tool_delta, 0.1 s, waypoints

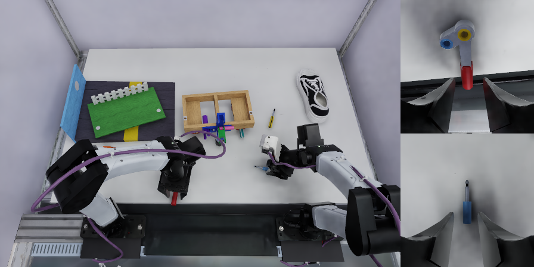R 217 921 375, -67 71 22, 32 0 95, 35. L -99 926 288, 1 100 1, 99 -1 -15, 40. Camera 955, -2 88 48, 100 2 0

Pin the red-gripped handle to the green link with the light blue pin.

R495502507501501500501 L499500514501500499499
